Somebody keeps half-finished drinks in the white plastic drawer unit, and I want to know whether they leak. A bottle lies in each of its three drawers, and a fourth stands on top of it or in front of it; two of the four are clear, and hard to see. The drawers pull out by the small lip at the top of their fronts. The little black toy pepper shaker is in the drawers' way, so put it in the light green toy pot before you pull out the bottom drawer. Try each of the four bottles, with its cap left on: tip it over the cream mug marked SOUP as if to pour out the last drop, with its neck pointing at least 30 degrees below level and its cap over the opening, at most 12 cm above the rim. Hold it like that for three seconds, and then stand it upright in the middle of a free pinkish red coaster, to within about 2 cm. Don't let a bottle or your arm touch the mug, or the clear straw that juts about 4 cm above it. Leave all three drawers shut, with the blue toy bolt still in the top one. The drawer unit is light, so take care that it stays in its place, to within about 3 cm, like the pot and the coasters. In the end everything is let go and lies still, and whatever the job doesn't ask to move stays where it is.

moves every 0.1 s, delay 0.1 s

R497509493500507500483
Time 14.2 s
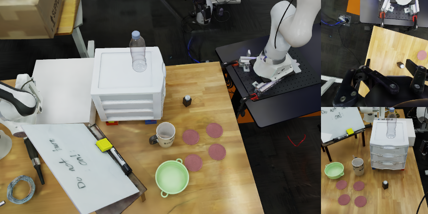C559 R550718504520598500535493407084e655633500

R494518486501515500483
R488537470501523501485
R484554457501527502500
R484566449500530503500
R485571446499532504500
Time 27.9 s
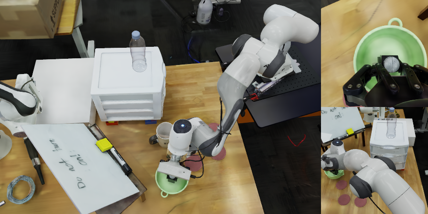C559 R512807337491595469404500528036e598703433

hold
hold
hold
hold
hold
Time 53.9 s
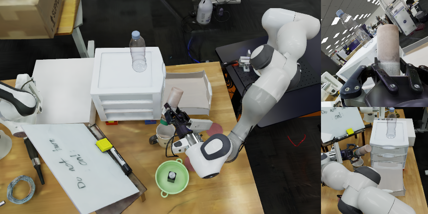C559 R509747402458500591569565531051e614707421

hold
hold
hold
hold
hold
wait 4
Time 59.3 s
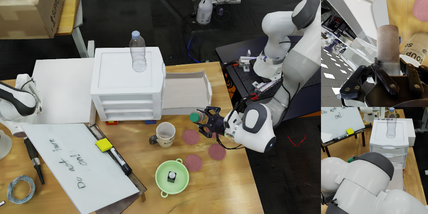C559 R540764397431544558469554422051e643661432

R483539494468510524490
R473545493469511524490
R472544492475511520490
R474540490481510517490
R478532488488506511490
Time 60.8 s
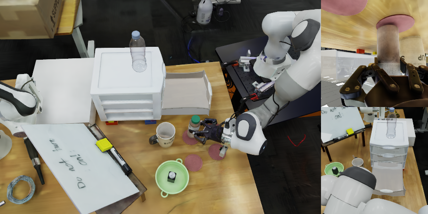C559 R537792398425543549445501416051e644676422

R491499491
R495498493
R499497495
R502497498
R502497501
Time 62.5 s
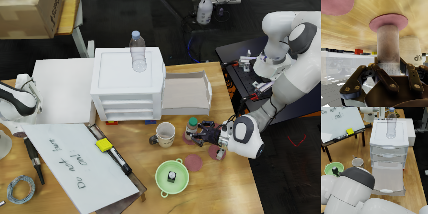C559 R535793395425543550445501417051e642678421

R500498501
R500498501
R500498501
hold
hold
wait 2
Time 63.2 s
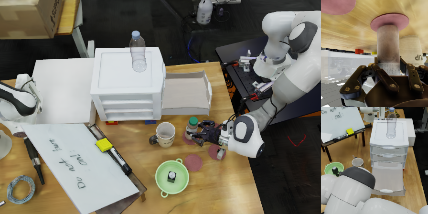C559 R535792395425543550445501417051e642677421

hold
R499500499499499501521
R499500499499499501521
R499501499499499500521
R500502499499499500513
R501504499
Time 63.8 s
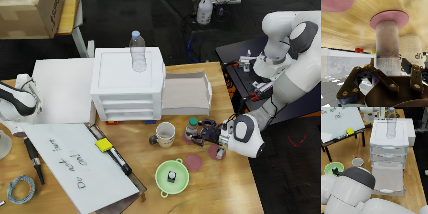C559 R535791395425543550445500417070e643677421

R500505500
R500505499
R500505499
R500504498
R500504498
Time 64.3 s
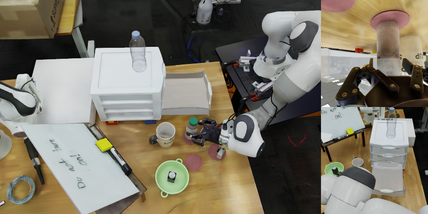C559 R535791396425543550445500416071e643677421

R500503498
R500502499
hold
hold
R512494491
R525486483
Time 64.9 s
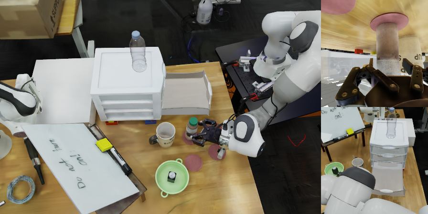C559 R535792395424543549446500416071e643676422

R544477477498501493460
R559468476497502487460
R565472502499501477460
R566478531501499470460
R556488559505496470460
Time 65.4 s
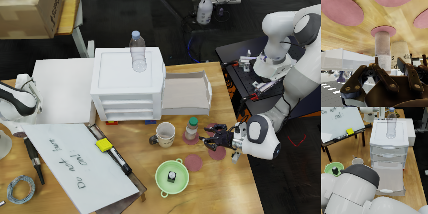C559 R550787387429554546447503415044e646668427

R549496573508494471462
R541501576510492474472
R536503574511491477482
R529502566511489482492
R525500560511489485500
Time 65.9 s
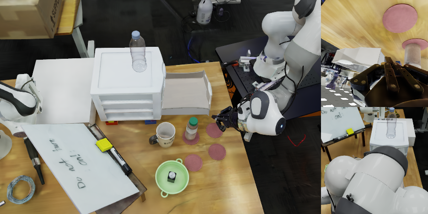C559 R565786410444567548458526413001e644651443

R520499552510489488500
R517498547509490490500
R512497541507491492500
R509497537507492494500
R507497534506493495500
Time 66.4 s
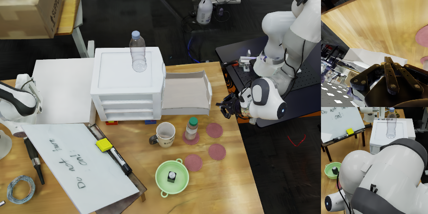C559 R572788428445567549472541413001e643645452

R505497532506493495500
R503497531505493496500
R502497531505493496500
R499497531505493496500
R497498530505493497500
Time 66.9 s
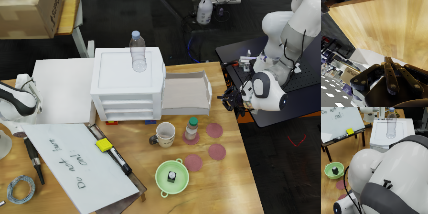C559 R575788439442565548483548414001e642642457

R490498527505493497500
R485498523505493498500
R475497516503495498500
R468496509502498499500
R459496504
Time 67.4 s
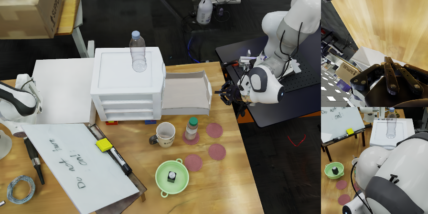C559 R572789447438564546492553415001e640641460

R452496500
R446497498
R442498498
R439499498503500500500
R437499498504499501500
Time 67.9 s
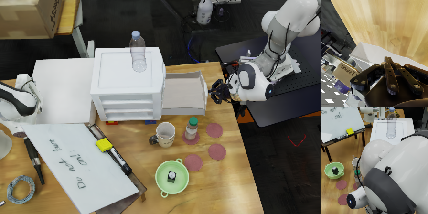C559 R558788447439566545492551414001e636642459

R436499498504499501500
R436499499504499501500
R429499498504499501500
R422498498504499501500
R412498497504499501500
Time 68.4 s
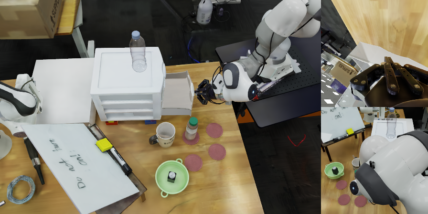C559 R540788446439566545492551414001e630647453

R406499497504499501500
R414499497504500501500
R425499497504500501500
R440500497503500501500
R451501496503500501500
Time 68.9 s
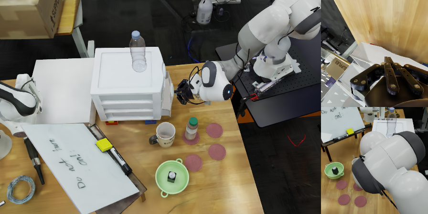C559 R514788446439565545492551415001e619655448

R466501497503500501500
R477501497503500500500
R485501498
R488501498
R489500499
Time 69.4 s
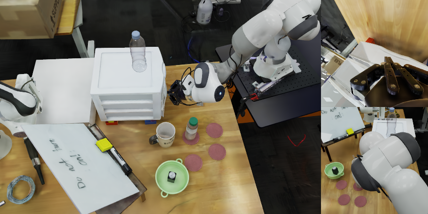C559 R507788446438564545492552415001e615659446

R490500499
R491500500
R493500500
R496499500
R498499500
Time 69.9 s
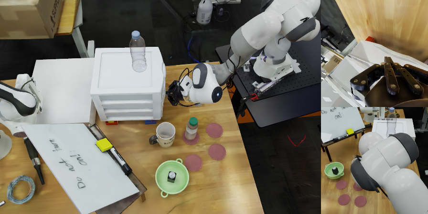C559 R504789445439564546493553416001e614660445

R499498501
R499497501
R500497501
R500497501
R500497501
R500497501
R500497501
R500497501
R517497502501499500528
R534497503501499499528
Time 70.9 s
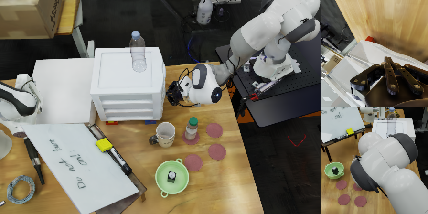C559 R504789445439564546493554416002e615660445

R546475501509493495525
R554455499515487490516
R544432495521482489506
R532418493523479489500
R524414492526478492500
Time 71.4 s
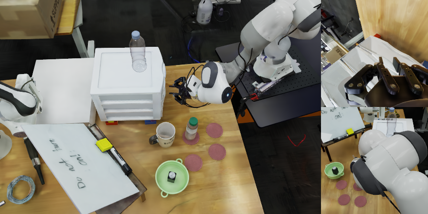C559 R512775444437559550506568427029e622652451

R520415490529477495500
R519426490532477500500
R518437489533477503500
R510460495532479505500
R502478501531481505500
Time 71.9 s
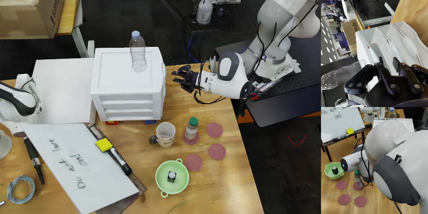C559 R514743439424539552522591463029e632640465

R489498510521487503500
R480510515512492501500
R483513512506495500500
R489514505502496499500
R495514497500496499500
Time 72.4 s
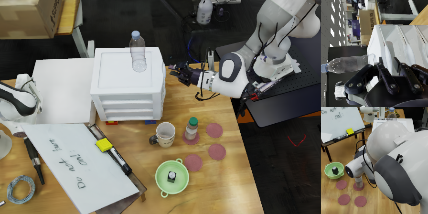C559 R509738444417524551520597487029e632640466

R499513492499496498500
R500512492499497498500
R500512492499497498500
R500510494499497499500
R499507496
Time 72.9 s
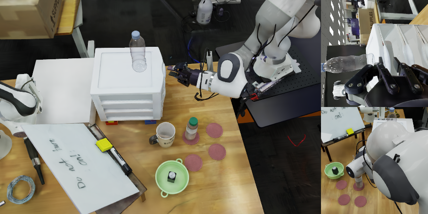C559 R509740444416525549522597488029e632641465

R500504499
hold
hold
hold
hold
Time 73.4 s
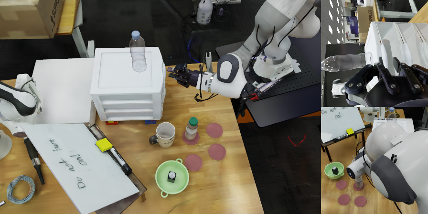C559 R508741443416525548522597488029e631641464

hold
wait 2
R495502504
R490503507
R486505508
R484506509
